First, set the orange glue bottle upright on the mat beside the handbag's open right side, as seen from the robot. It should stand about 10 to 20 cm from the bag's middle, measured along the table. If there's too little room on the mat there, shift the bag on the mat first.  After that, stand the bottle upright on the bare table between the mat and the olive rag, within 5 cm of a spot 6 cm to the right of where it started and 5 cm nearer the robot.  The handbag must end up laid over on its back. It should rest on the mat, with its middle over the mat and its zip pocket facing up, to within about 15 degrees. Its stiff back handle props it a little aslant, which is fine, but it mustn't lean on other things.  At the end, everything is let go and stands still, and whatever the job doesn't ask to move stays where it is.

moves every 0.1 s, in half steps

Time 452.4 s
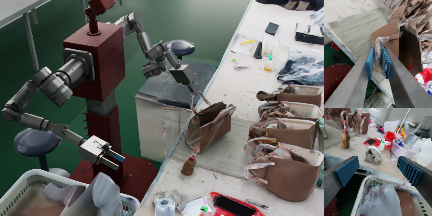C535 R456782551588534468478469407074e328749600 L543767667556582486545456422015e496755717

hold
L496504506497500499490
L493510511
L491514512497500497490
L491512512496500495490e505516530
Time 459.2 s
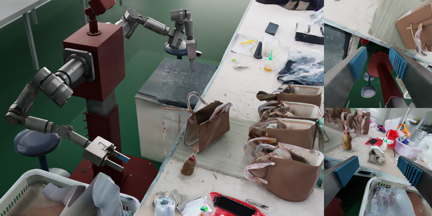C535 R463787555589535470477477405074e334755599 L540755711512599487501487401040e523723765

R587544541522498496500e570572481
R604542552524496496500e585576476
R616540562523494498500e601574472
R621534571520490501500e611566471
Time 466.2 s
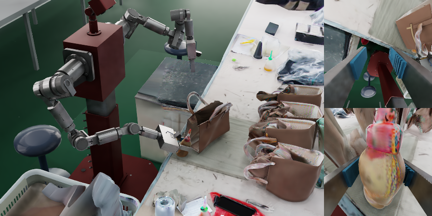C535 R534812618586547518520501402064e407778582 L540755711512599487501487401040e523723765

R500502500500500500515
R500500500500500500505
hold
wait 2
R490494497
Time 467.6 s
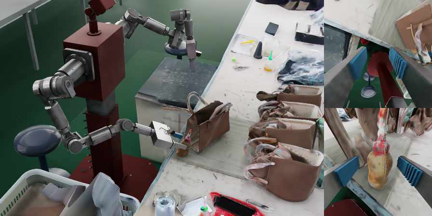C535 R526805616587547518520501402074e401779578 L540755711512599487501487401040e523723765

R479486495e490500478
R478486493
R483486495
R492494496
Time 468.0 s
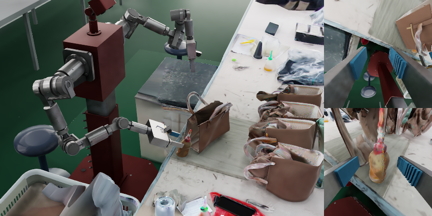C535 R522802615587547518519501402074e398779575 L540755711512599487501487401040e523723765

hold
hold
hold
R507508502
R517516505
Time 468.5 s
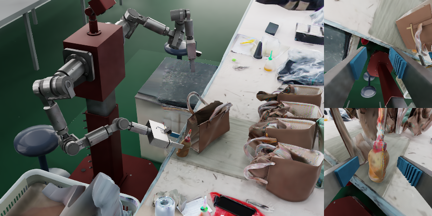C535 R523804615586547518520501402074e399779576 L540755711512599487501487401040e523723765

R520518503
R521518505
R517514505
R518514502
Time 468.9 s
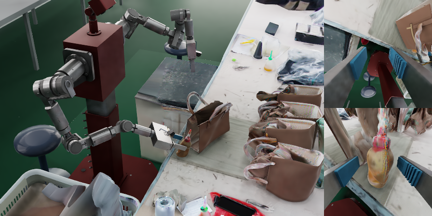C535 R527808616586548518520501402074e402779578 L540755711512599487501487401040e523723765

R520516503
R518516504
R518516504
R518514502
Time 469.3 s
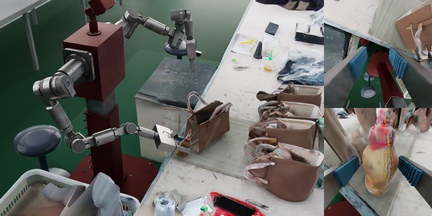C535 R531812617586548518520501402074e405778579 L540755711512599487501487401040e523723765

R510506503
R510504503
R514506503
R512506504
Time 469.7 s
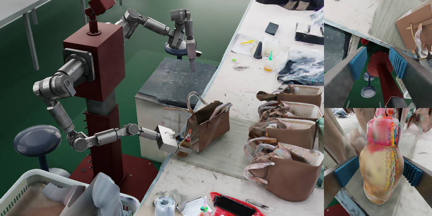C535 R533813618586547518520501402074e407778581 L540755711512599487501487401040e523723765

R507502502500500500495
R502500499500500500495
R500500500500500500490
R500500500500500500490
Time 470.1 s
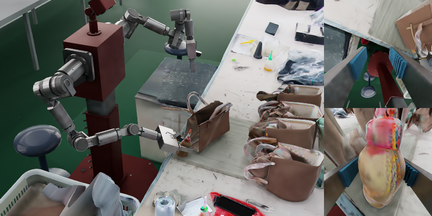C535 R534813618586547518520501402063e407778581 L540755711512599487501487401040e523723765

R500500500500500500490
R500500500500500500490
R500500500500500500490
R500500500500500500495
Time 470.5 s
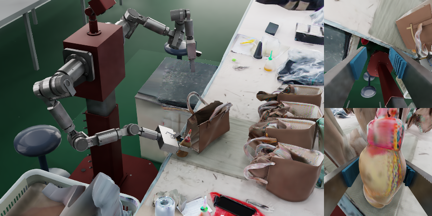C535 R534813618586547518520501402060e407778581 L540755711512599487501487401040e523723765

R500500500500500500495
R500492500500500500495
R500484500500500500505
R500478500
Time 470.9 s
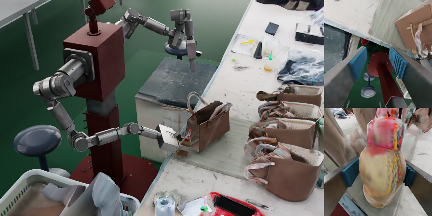C535 R534811618586548518519502402060e408777580 L540755711512599487501487401040e523723765

R500474500
R500474500e510496481
R500476500e511496483
R501488497
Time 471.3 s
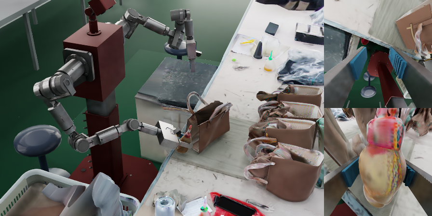C535 R534806618586548518519502402060e409777577 L540755711512599487501487401040e523723765

hold
hold
hold
R491508446501512502500e480504486
R467522321503540501500e435512462
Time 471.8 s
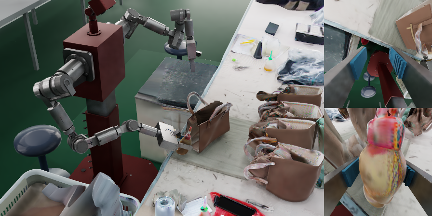C535 R533806607587547511511502401060e406777575 L540755711512599487501487401040e523723765

R436526230500558500500e402512446
R432520276496546501500e416504456
R466508406496520501500e463500481
R495500485
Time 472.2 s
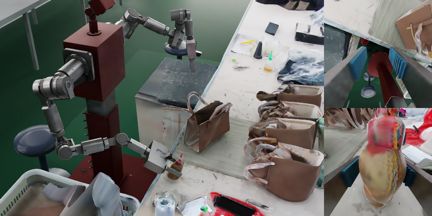C535 R522810572587548487485500401060e393778568 L540755711512599487501487401040e523723765

hold
hold
hold
R500512500
R500524500
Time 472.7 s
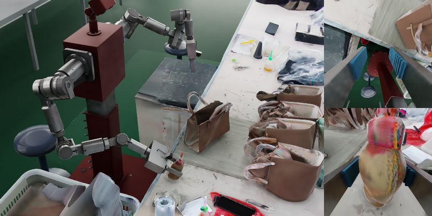C535 R523811572587547487485500401060e393778568 L540755711512599487501487401040e523723765

R500518500
R500510500
R500512500
R500506500500500500514
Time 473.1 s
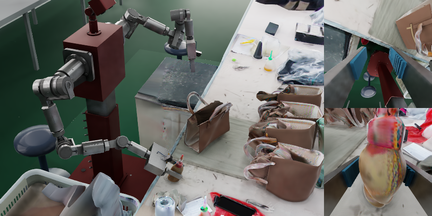C535 R523814572587548487485500401064e393779569 L540755711512599487501487401040e523723765

R498502501500500500514
R500502500500500500505
hold
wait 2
R490492502
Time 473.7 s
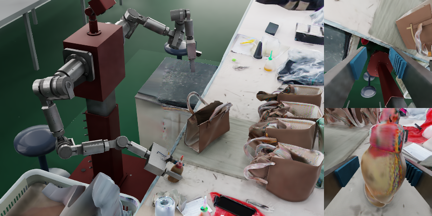C535 R523813572587547487485501401073e392779570 L540755711512599487501487401040e523723765

R480486503
R477484502
R477486502
R485492501
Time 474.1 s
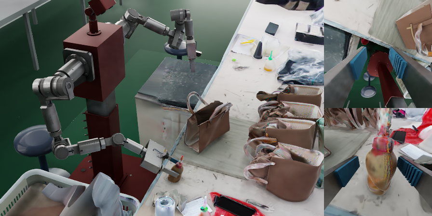C535 R518810573587547487485501401073e388779569 L540755711512599487501487401040e523723765

R488490502
R482486502
R477484502
R477484502
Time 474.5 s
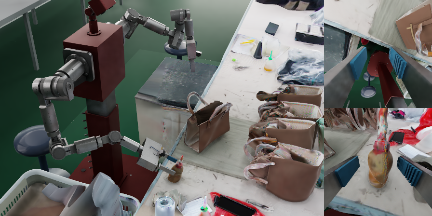C535 R514806573587547487485501401073e385778568 L540755711512599487501487401040e523723765

R485492501
R486492503
R482486502
R480484503
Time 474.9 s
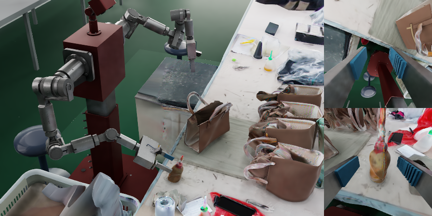C535 R511804574587547487485501401073e382778568 L540755711512599487501487401040e523723765

R477486502
R485492501
R485492501500500500495
R480486503500500500495
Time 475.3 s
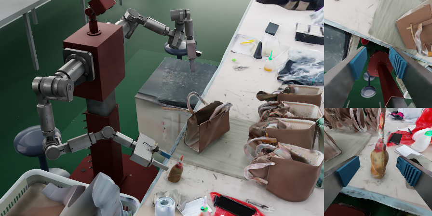C535 R507801574587547487485501401070e379778567 L540755711512599487501487401040e523723765

R478484504500500500490
R478484504500500500490
R487492500500500500491
R496498499500500500494
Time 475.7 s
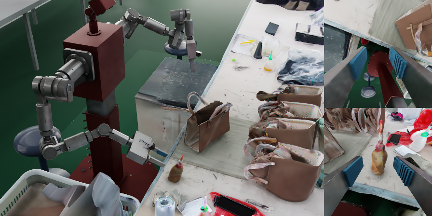C535 R503798575587547487485502401058e376777567 L540755711512599487501487401040e523723765

hold
hold
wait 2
R506500504500498500500e504500499
R517500517499494498500e510500498
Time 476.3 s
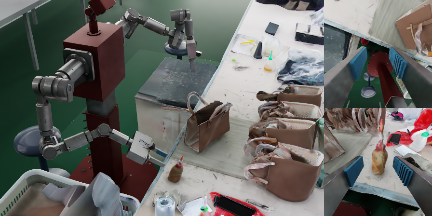C535 R504799576588547488486501401057e377777567 L540755711512599487501487401040e523723765

R529500534502488493500e515502499
R541502549502482489500e521502499
R548502563504478488500e529502498
R551498577505474485500e535502498
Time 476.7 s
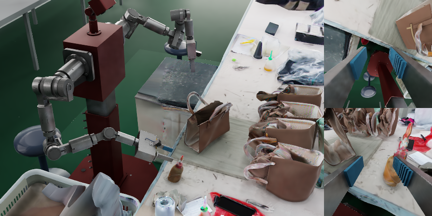C535 R513799587592540502501504400057e382778566 L540755711512599487501487401040e523723765

R552498585505472485500e540502498
R550500590505468485500e544500499
R543500591507466485500e544500499
R535498590510466486500e546498498
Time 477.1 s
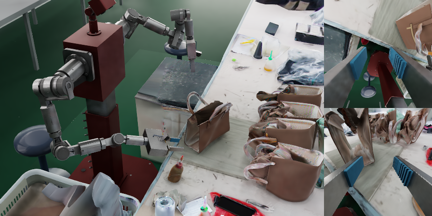C535 R523800607592529527526507404057e391778566 L540755711512599487501487401040e523723765

R528500588509466488500e547496500
R519500582507468489500e547494500
R510498575509468490500e542494500
R503498563507470491500e542492498
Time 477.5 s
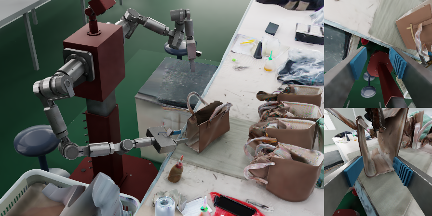C535 R527800624584519550549510413057e401777566 L540755711512599487501487401040e523723765

R499498551505474492500e536492500
R498498541507478495500e532492501
R496498531505482496500e526494501
R495498521503486497500e519494500
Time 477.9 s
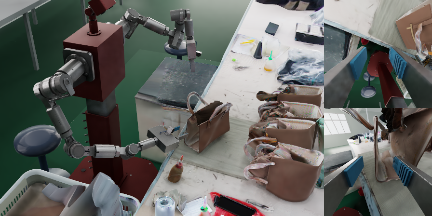C535 R526800632576514563562511423057e407775566 L540755711512599487501487401040e523723765

R498498511502492499500e511496500
R499498504e504498501
hold
hold
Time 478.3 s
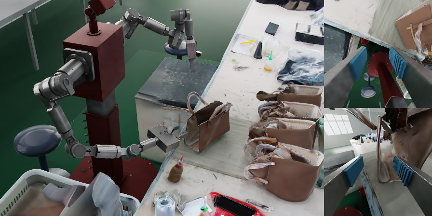C535 R526800634574514565564512424057e408775566 L540755711512599487501487401040e523723765

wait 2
R509500507500500500495
R518500515500500500495
R522498520
R516498515
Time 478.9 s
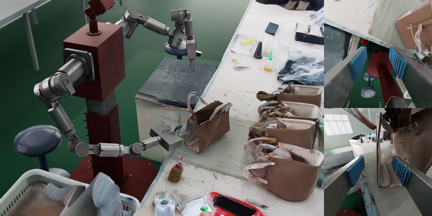C535 R529800636575514565564512424053e411774569 L540755711512599487501487401041e523723765

R514500514500498500484
R514502514500498500484
R514500514500500500494
R513502512
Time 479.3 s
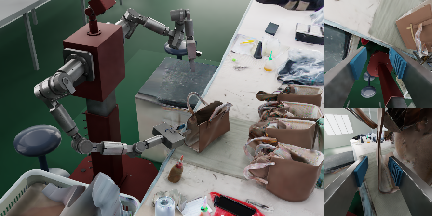C535 R532800639574514566565512425038e415774571 L540755711512599487501487401041e523723765

R512502510
R512500510
R510500509
R507500508
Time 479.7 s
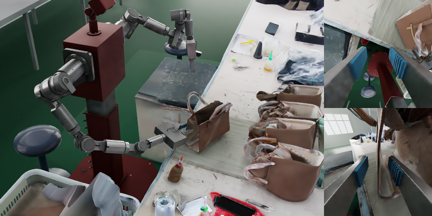C535 R535801641574514566565512425038e417773574 L540755711512599487501487401041e523723765

R506500506
R506500506500500500492
R506502506500500500492
R506500506
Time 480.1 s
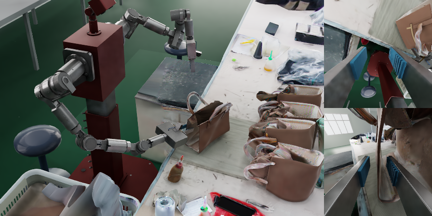C535 R536801642574514566565512425032e419773576 L540755711512599487501487401041e523723765

R506500506
R504500505
R504500505
R503500503
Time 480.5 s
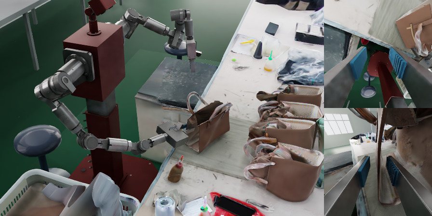C535 R537801643574514566565512425031e420773577 L540755711512599487501487401041e523723765

R501500502500500500469
R500500500502500499469
R500500500502500499493
hold
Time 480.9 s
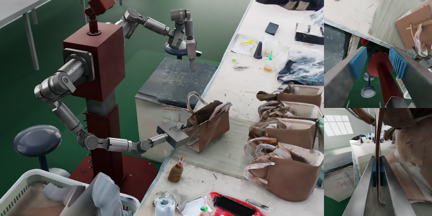C535 R537801643574513566564513425005e420773577 L540755711512599487501487401041e523723765

hold
hold
R500490500
R500480500
R500486500
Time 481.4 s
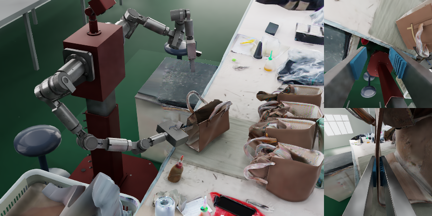C535 R537800643574514565564513424005e420773576 L540755711512599487501487401041e523723765

hold
hold
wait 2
R501488497506500506496
R504476494515502512496
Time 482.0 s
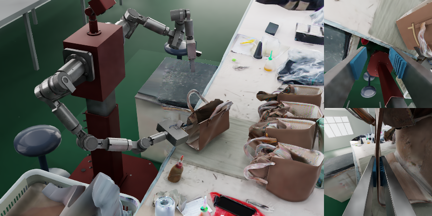C535 R537798643574514566564518425005e420772574 L540755711512599487501487401041e523723765

R505478492514502510496
R504480492514502510496
R504476492516504514496
R504480492515504512496
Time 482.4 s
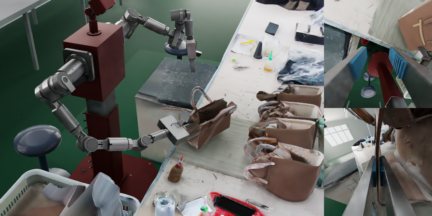C535 R538793642574512566559532426005e421771571 L540755711512599487501487401041e523723765

R505482490517504511496
R505480490521504516496
R507480489521504518496
R507482489521504516496
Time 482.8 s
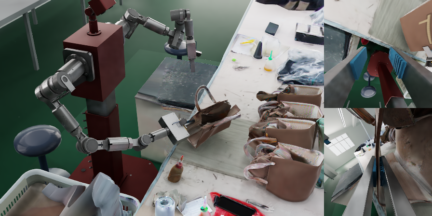C535 R539788640575511565552550431005e421770568 L540755711512599487501487401041e523723765

R507484489523504515496
R507488489523504517496
R505488492523504517496
R505490490523504517496
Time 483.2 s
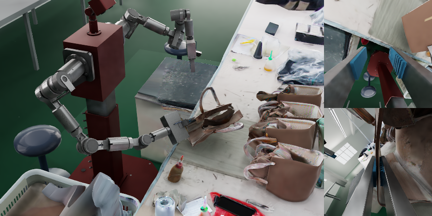C535 R541786638576509564542568441005e422769566 L540755711512599487501487401041e523723765

R507492489521504518496
R507494489521504518496
R507498489523504515496
R505500490523504515496
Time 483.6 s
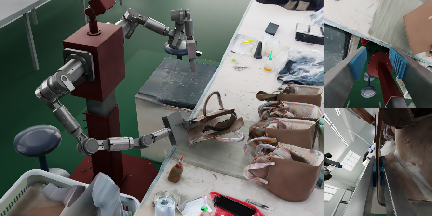C535 R542785635577508563531582452005e422769565 L540755711512599487501487401041e523723765

R505500490523504517496
R507502489523504517496
R507508491523504517496
R505512492521504518496
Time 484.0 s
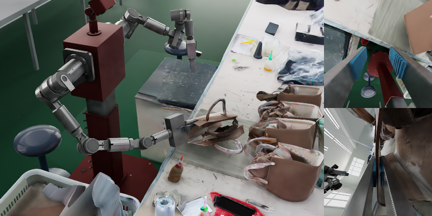C535 R543786633578507562517593468005e423768565 L540755711512599487501487401041e523723765

R505514492523504517496
R507518489523504517496
R505522490523504517496
R505520492523504517496
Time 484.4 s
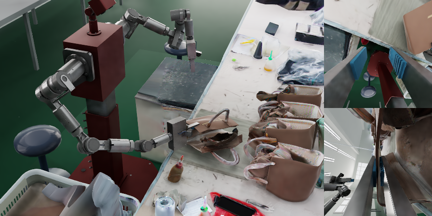C535 R544790631579506560504599484005e423769567 L540755711512599487501487401041e523723765

R502516495512502510496
R499514498
R501510502
R501508502
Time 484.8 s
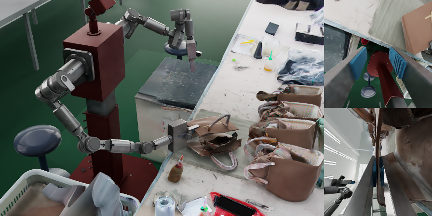C535 R544793631580507560501599488005e424769568 L540755711512599487501487401041e523723765

R500502500500500500529
R500500500500500500529
R500500500500500500512
hold
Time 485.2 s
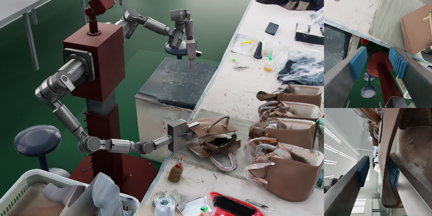C535 R544793631579506561502599487033e423769568 L540755711512599487501487401041e523723765

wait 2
R491500493
R482500485
R478500480
R478500480
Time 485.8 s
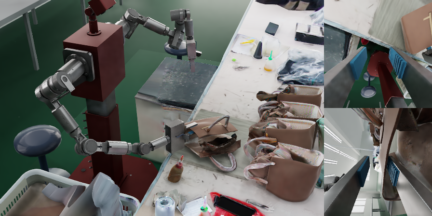C535 R541791629579506561503599488033e420769565 L540755711512599487501487401041e523723765

R488502490
R488502490
R482498485
R481500483
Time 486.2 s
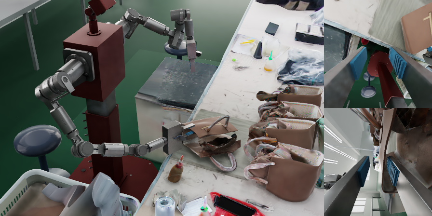C535 R538791626579506561503599488033e417770561 L540755711512599487501487401041e523723765

R484500486
R485502488
R485492488500500500508
R487482488500500500508
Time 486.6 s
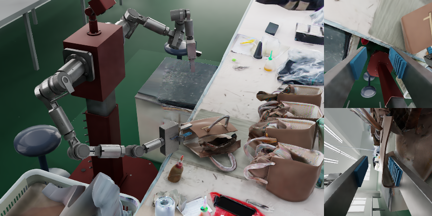C535 R534790623579506561503599488039e413770558 L540755711512599487501487401041e523723765

R487482488
R487482488
R487482488
R487482488
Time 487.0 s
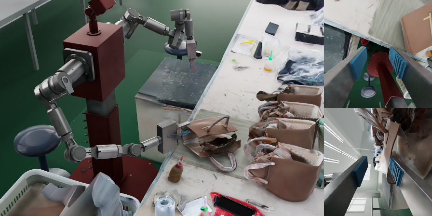C535 R532785621579505561503599488040e411769554 L540755711512599487501487401041e523723765

R491490493
hold
hold
hold
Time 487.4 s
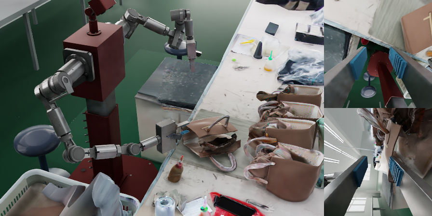C535 R531784621579506561503599487040e410769553 L540755711512599487501487401041e523723765

hold
hold
hold
hold
